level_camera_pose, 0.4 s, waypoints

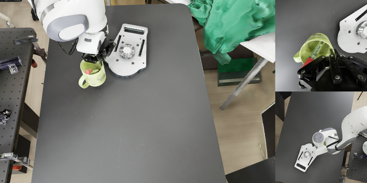R -129 773 507, 0 100 0, 82 0 57, 6. Camera 910, 1 90 44, 100 -1 0
R468693377500600500582500557006

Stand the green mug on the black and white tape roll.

R485692391500600500599500513000
